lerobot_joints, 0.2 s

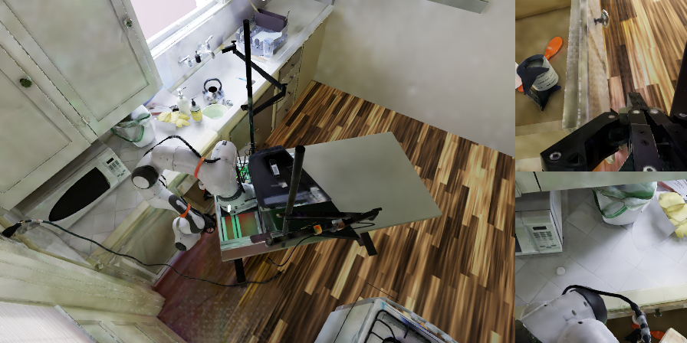R joints -19 81 21 -124 -81 111 49, 119 -44 -248, -49 -67 -56, -68 69 -23, 1. Camera -42 619 1294, -10 -52 -85, -98 19 0
{"j1.pos": -19.0, "j2.pos": 80.6, "j3.pos": 20.7, "j4.pos": -123.6, "j5.pos": -80.8, "j6.pos": 111.0, "j7.pos": 48.7, "grip.pos": 1}

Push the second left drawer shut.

{"j1.pos": -18.0, "j2.pos": 81.3, "j3.pos": 20.6, "j4.pos": -122.4, "j5.pos": -80.5, "j6.pos": 110.2, "j7.pos": 48.8, "grip.pos": 0}
